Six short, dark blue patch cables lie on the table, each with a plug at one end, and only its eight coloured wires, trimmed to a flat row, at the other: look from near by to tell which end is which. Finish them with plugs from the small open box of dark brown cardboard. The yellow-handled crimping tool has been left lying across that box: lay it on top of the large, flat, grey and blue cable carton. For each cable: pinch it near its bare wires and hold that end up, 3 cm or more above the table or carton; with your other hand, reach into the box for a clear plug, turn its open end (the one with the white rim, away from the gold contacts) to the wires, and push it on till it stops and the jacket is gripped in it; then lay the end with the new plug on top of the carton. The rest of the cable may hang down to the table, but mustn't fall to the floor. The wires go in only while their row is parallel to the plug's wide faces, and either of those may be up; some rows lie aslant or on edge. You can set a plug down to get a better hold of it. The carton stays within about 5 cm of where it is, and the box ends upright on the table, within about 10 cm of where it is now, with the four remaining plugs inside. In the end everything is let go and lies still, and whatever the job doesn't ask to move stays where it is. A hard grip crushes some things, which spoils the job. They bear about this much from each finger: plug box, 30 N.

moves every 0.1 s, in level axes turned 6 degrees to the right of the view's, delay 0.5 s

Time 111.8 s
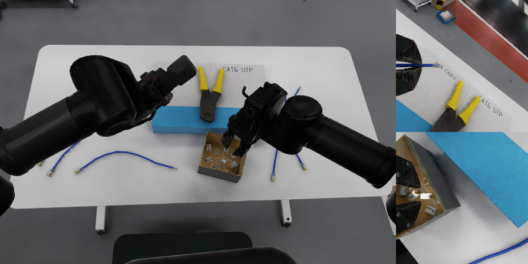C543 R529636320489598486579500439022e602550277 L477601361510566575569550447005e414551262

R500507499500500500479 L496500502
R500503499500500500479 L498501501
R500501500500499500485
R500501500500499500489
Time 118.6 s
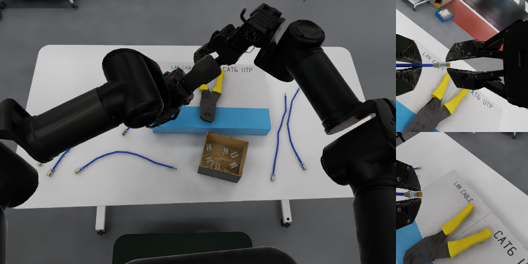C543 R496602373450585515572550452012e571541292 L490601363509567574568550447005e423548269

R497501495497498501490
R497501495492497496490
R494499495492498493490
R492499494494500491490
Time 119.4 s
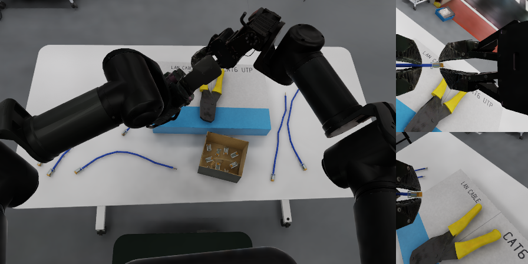C543 R495602370449586510572548450012e572542292 L490601363509567574568550446005e423548269

R490500488499496505490
R488500487498496504490
R500500500500500500490
R500500500 L499498502
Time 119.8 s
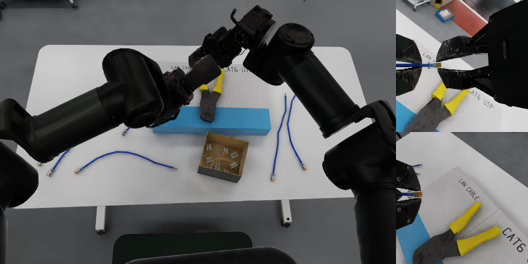C543 R494602369453587516572548450012e573543291 L490601363509567574568550447005e423548269

L499499502
R499501497
R498502497
R498502497
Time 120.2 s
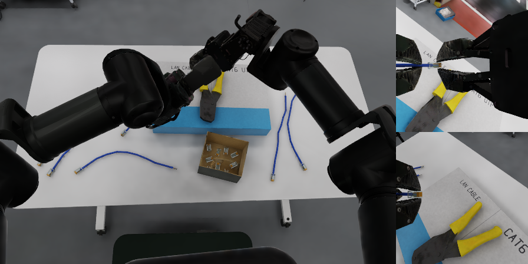C543 R494602369451586516571550450012e575545290 L490602362509567574568550446005e423548269

R498502497
R498502497499499500514
R498502497499499501510
R499501498499499500508
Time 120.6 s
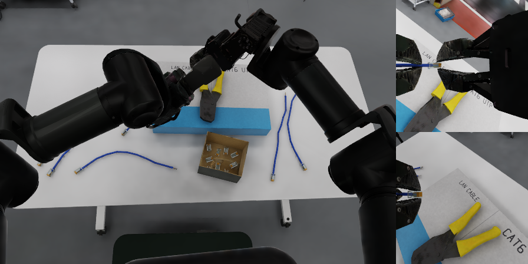C543 R494602369451586517571550450012e576545290 L490601363509567574568550447005e423548269

hold
R501499502 L501500499
hold
hold
hold
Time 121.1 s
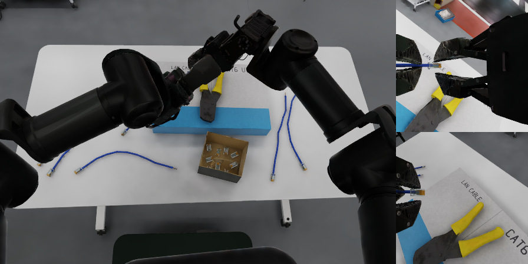C543 R494602368451586515571550451021e575545290 L489601363508566574568550447005e423548269

R499499502
R505496505
R510493508
R519489516
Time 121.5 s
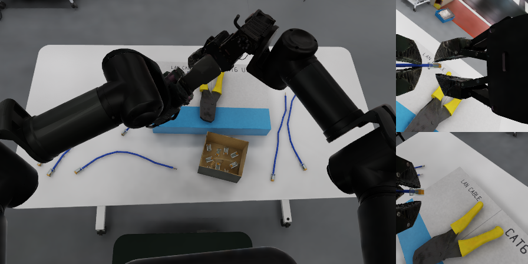C543 R494602368451586515571549450021e575544290 L489601363509566574569550447005e423548269

R526487522
R519490517
R517497518500504501500 L499511506498505498497
R520502521499505502500 L496522513496509496497
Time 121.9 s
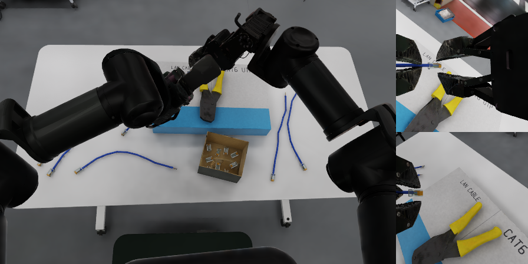C543 R495601370451586515572549451021e574542291 L489601363509566574569550447005e423548269

R526503524499506501500 L489526516496509498497
R522504515498510501500 L490529516495510497497
R518507506496514502500 L491531518495511496497
R513507500497513503500e447469499 L487527516496508498497
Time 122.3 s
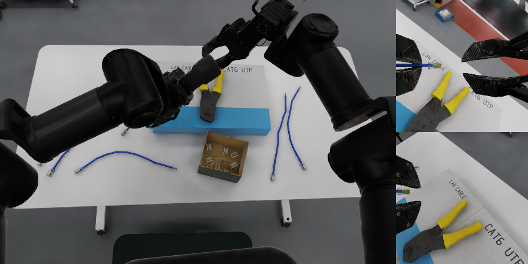C543 R503598377450585516571550450021e570536293 L491602364513567573568548444005e422547269

R515508495497514504500e418450500 L489529513496506499497
R515505498497518508500e400410508 L493532513497506498497
R513506499496517508500e400388515 L495525507498504499497
R530521496492524508500e416360519 L494526503
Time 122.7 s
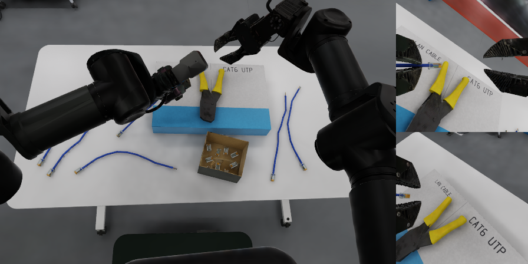C543 R512600384451585519562549439021e565535294 L489613371529570565560539431005e419545269

R542532493489530509500e433338523 L500527504499501500497
R540533490488531509500e447314530 L499523500
R528521493492524508500e460284545 L498512498
R516506498497518505500e465258559 L500502499
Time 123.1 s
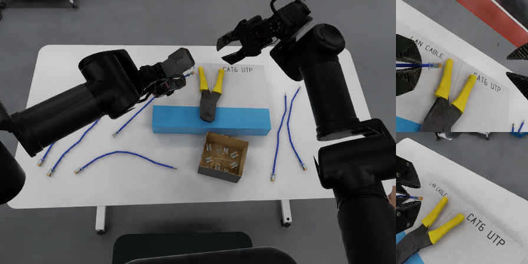C543 R511597384452584525557552437021e567550287 L486623375536572559556535425005e421546270

R517509498497518504500e468245566
R517510497496519504500e471232572
R517509497496519504500e475220579
R516508497496518504500e480210585
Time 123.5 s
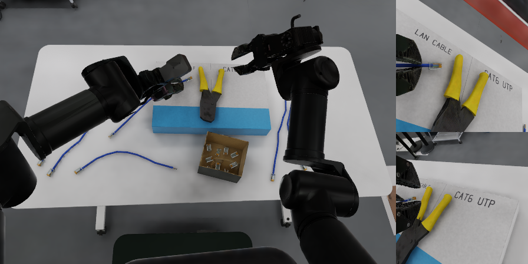C543 R525606382454583532524547415021e560565278 L485629376536573559555534424005e424548270

R517509497496518504500e486201591
R517509498496518504500e492194595
R517509498496518504500e498188599
R517508498496518504500e505184602
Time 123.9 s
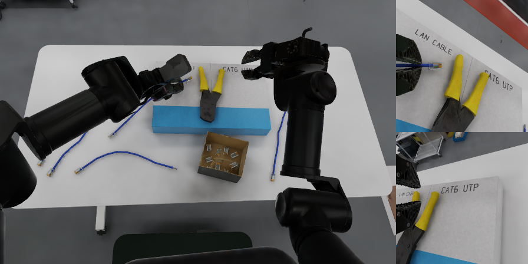C543 R533609382459582540497542409021e560572272 L485629376536573558555534424005e424548270

R517509498496518504500e512181605
R518509498496518504500e519178607
R528517492493519500500e508179605
R538532481488524499500e483188598
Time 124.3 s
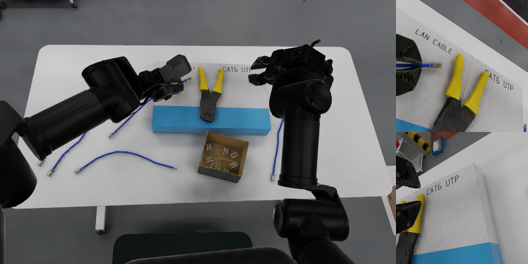C543 R540613381465582545470536411021e563574269 L485629376536573558555534424005e424548270

R552547471483529498500e465202589
R556547470482530498500e450216582
R543529480488525500500e439229579
R522510494494520504500e437237579
